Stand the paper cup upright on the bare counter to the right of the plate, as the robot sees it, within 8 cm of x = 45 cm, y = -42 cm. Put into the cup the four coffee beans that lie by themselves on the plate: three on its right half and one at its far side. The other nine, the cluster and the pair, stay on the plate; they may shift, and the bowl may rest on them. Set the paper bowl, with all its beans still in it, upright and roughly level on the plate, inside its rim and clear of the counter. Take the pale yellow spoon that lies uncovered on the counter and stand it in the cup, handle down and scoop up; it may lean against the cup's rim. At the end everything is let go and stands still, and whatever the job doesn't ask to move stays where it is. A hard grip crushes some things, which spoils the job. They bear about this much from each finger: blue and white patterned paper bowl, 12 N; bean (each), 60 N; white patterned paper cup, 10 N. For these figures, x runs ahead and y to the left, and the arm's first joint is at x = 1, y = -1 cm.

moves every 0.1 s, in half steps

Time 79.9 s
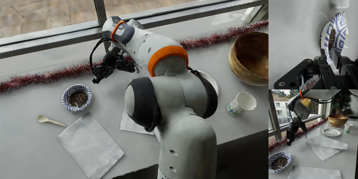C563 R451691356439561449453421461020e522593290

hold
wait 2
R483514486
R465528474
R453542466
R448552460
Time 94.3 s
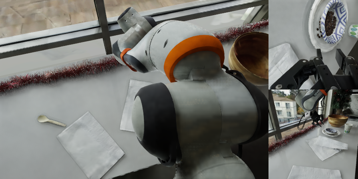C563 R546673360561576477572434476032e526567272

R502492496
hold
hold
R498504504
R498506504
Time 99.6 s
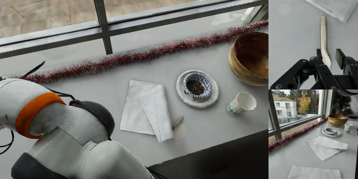C563 R394690311541591489474500403032e467595264

hold
hold
hold
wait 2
R512520498
R520544496
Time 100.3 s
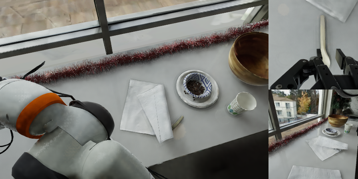C563 R394691310541590488474499403032e467596264

R525560495
R526572497
R523570499
R518564503
R515550506
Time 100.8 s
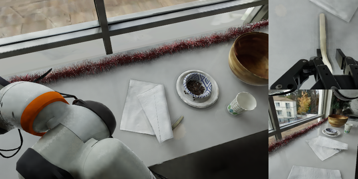C563 R397702308541590486473497404032e467597266

R511538509507498502500
R509524511507498502500
R507514512507498502500
R509508514506498500500
R509508514506496500500
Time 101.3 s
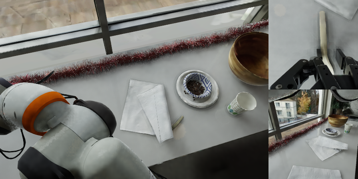C563 R397705308541590486473497404032e467598266

R509508514506496500468
R509508514506496500468
R509508511506498500471
R508504506503498500481
R507504505503498500482
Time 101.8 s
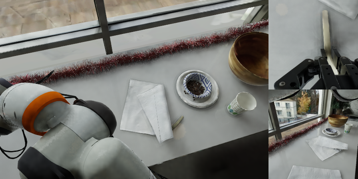C563 R397705309541590488473499404018e467598266

R507504505503498500482
R507504502503500500482
R507504502
R507482502
R507462502
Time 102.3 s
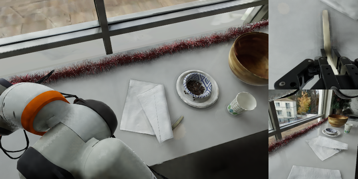C563 R398705310541591489474500403018e468596266

R522446510
R537432519
R553432526
R565440531
R568446532
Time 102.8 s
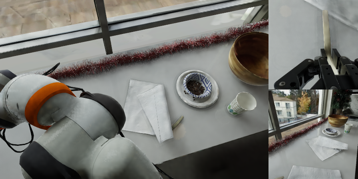C563 R406698316541591490472502404018e473589268

R565448531496496501490
R564438530496494501490
R561428529496494501490
R558410529498494501490
R557396528
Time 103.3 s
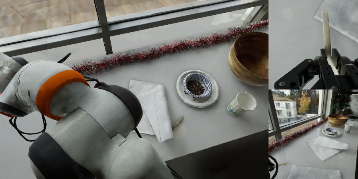C563 R420690325541591489472501404018e481581269

R538416515
R520438499496496501490
R504462486494496500490
R495478481493496498490
R490482482493496498490
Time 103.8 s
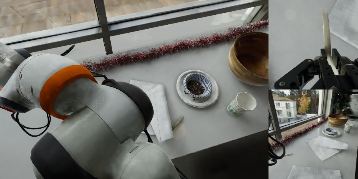C563 R425683327541591491473503404018e485575267

R489480483494496500490
R487480488494498500490
R487482490
R489486496
R493494501
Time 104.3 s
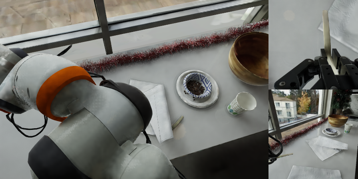C563 R424680325542590489474501403018e485575266

R497500503
R498504501
R498506501
R498506501
R498506501
R498506501
R498506501
R498504504
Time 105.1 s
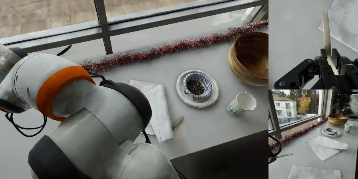C563 R423680325542590489474500403018e485575266

R498502504
R500502503
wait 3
R505498506503502500490e506496500
R521498522507508499490e511492501
R546494548514518498490e521486503
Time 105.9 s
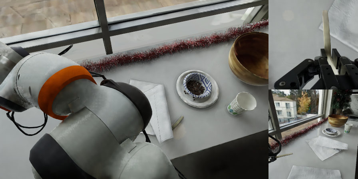C563 R424681327541590488472500404018e486576267

R577492579524530498490e535480504
R612486612536542496490e548470504
R649480634546552495490e561460501
R685472642552560493490e574450495
R719464643558568491490e583440487
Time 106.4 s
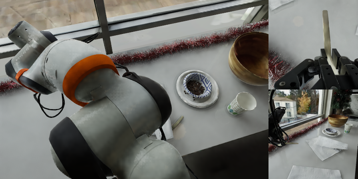C563 R447679350541591494445520419018e494574271

R749456635562574490490e591434478
R684464583549552493490e566444473
R701462571549556493490e570440465
R729456561556564492490e573438457
R783446563565578490490e585434449
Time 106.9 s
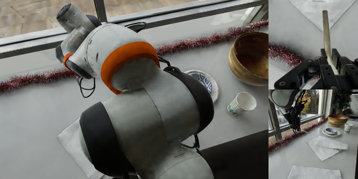C563 R488673372546589504420544459018e507567270

R721456536550558494490e568444453
R741452517551562496490e571442445
R755448495556568495490e571440435
R794442477563578494490e576438426
R721456468549556496490e557448434
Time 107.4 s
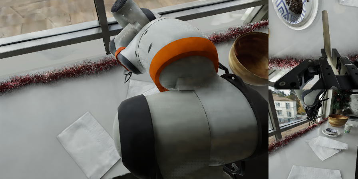C563 R540664380554584510416552514018e521560265

R726456446548558499490e555448425
R725456423554562499490e551448418
R749452398560572500490e552448407
R681464411545552501490e538456421
R674464393545550501490e533458415
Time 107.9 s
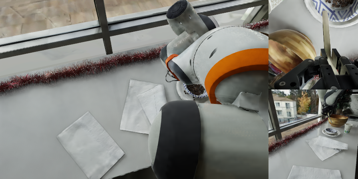C563 R586657369560579511433542561017e532554255

R660466379548554501490e525460411
R670468360551560502490e522460405
R668470346552558503490e520462402
R647474342551554504490e513466403
R612480351546548505490e504470408
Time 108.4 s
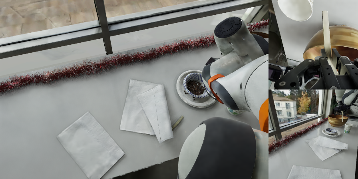C563 R622651346564576510463520591017e538549243

R578484366541542505490e497474416
R550488388535534504490e492478428
R528492412528524505490e490482441
R508496438521514503490e489486452
R492498462513506503490e489490465
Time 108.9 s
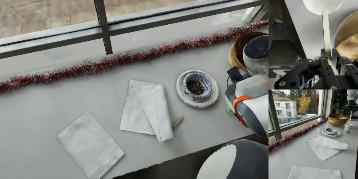C563 R635649329565575509482504598017e539547235

R482500479508502501490
R478502487507498502490
R480502488506498500490
R481502490
R481500490
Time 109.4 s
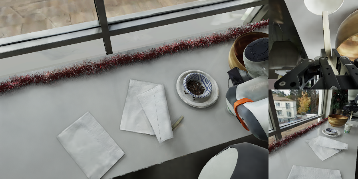C563 R635649329565575510484501599017e539547234

R483500489
R487498490
R492498494
hold
hold
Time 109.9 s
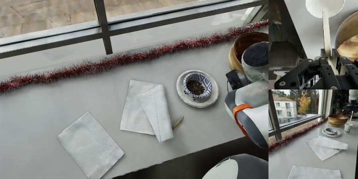C563 R632649327565575512483500598017e538546231

R504502505
R504502505
R504502505
R504502505
R504502505
R504502505
R504502505
R504502505
R504528505
R502556506
R502580506
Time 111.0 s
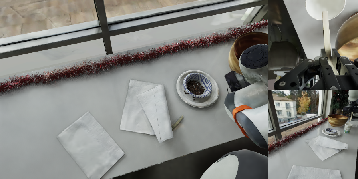C563 R632652327565575511483500598017e539546233

R500596506
R500602506
R500600506
R500592506
R501586507
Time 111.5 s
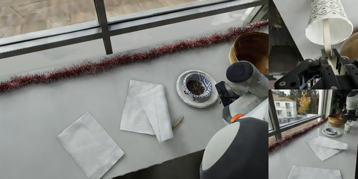C563 R631670326565575511483501598017e544550242

R499574508
R501564510
R501546510
R502534509
R504518507
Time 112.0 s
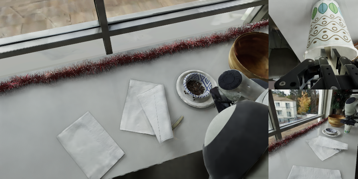C563 R631681326565575511483501599017e547554249

R504508507
R502502506501498502514
R502500506501498502511
R501500504501498502511
hold
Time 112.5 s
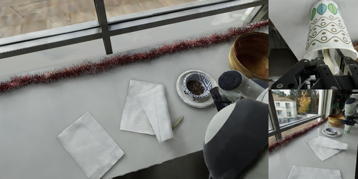C563 R631682327565575511483500598028e548554249

R490488501
R479474497
R464456494
R448436488
R435424479
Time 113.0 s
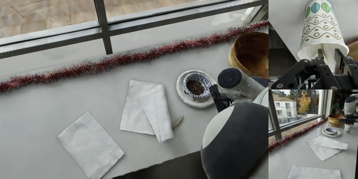C563 R628678329564575514481498598028e546553247

R429418468
R421408462494502500540
R416398456494502500540
R415396454494502500540
R415394451494502500540
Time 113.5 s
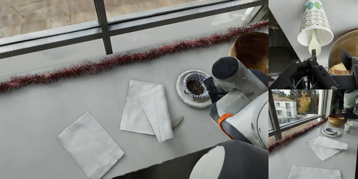C563 R617662329564575514481497598055e537547235

R435426453494502500537
R456456456493502501528
R472482461493502501518
R482496466493502501508
R487500472493502501500
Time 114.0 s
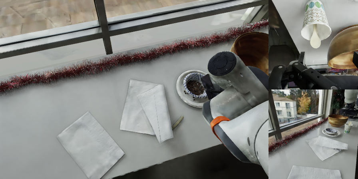C563 R611655326565575514481498598088e533544226

R488498473493502501500
R488496479
R491494486
R495494491
R500496494
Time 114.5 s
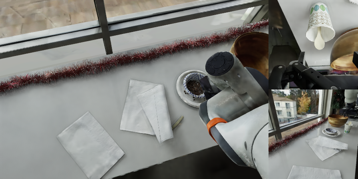C563 R610654324565575512482500598088e531544224

hold
R504502502
R504502502
R503504503
R501504504
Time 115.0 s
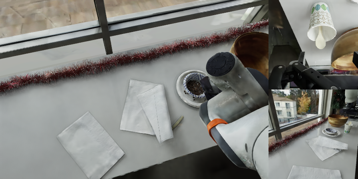C563 R610654323565575511482500598088e531544223

R501504504
R501504504
R501504504
R501504504
R501504504
R501502504
R501502504
R502500506
R502500506
R502498506
R502498506
R501498504
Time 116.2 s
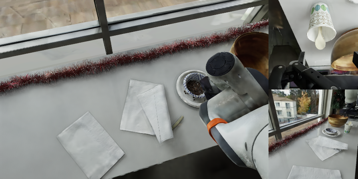C563 R610654323565575511482501598088e531544224

hold
hold
hold
hold
hold
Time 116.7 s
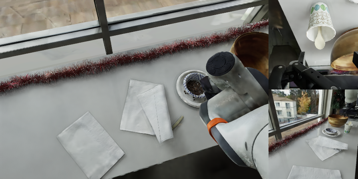C563 R610654323565575511482500598088e531544224

done
